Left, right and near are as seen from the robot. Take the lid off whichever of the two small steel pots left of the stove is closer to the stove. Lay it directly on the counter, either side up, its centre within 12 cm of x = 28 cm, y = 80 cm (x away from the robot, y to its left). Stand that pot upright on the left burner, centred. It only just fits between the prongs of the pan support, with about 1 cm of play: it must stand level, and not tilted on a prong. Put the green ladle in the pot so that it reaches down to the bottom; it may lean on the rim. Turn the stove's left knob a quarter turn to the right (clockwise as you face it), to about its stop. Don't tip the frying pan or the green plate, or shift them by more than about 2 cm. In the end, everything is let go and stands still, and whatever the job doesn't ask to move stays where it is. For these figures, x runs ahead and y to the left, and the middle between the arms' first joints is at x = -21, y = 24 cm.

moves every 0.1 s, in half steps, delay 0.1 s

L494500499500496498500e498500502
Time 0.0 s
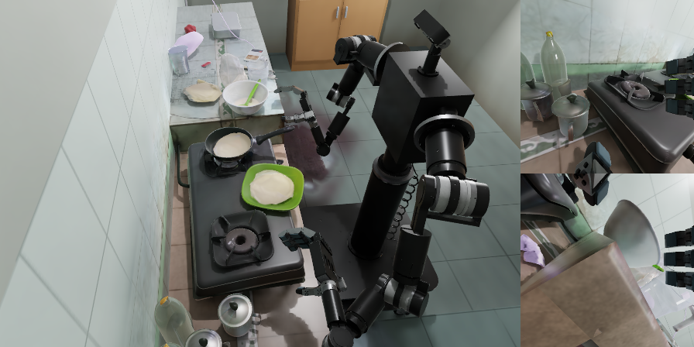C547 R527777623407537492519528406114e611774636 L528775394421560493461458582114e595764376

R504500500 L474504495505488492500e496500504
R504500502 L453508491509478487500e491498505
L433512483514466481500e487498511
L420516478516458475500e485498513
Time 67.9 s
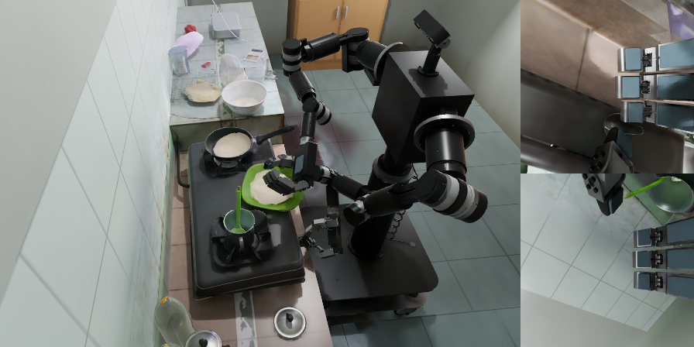C547 R506728466404471498493517598046e533698588 L543814451404526511520590461005e598754451

hold
L496498500
hold
L498496500
L498496500
L498498500
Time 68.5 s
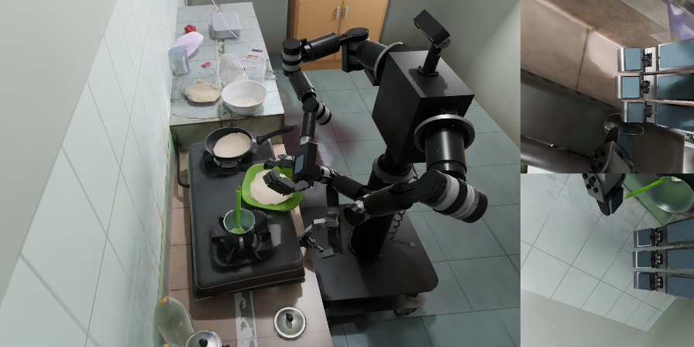C547 R506728466404471498493517598046e533698588 L543814451404526511520590461005e598754451

L502498500500500502516
L504496500500500502516
L512498501500500500512
L518500504500500500507
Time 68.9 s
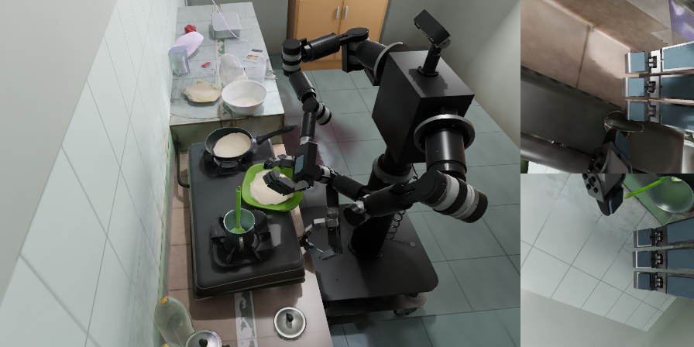C547 R506728466404471498493517598046e533698588 L543813451403524510518590461027e599755451

L522500504500500500508
L522500504500500500507
L520500504
L512500503
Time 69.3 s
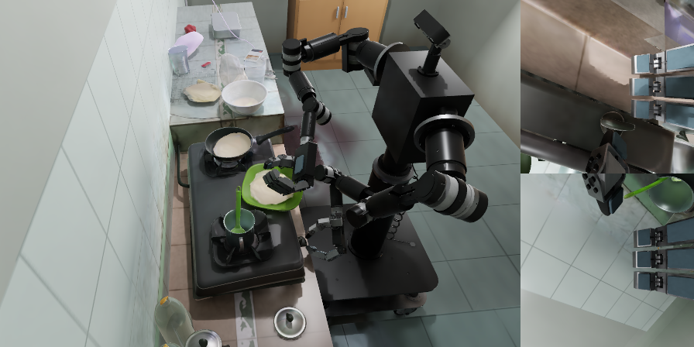C547 R506728466404471498493517598046e533698588 L548813451403524509518590461035e601756450

L512492503506500501525
L518482504512500503525
L520480502514500501506
L520482502512500501500
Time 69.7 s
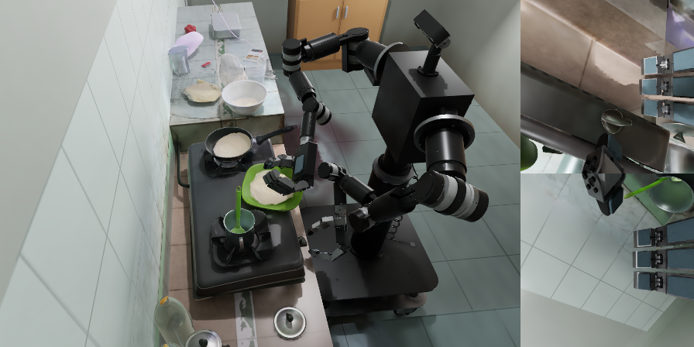C547 R506728466404471498493517598046e533698588 L551810452403522511517593467060e604760446

L518480504514500503500
L516484502512502501500
L508492501
hold
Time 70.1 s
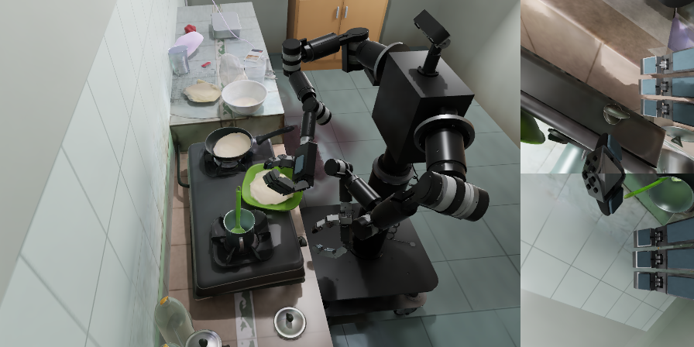C547 R506728466404471498493517598046e533698588 L554806452403520513516595474060e606763441

hold
hold
hold
hold
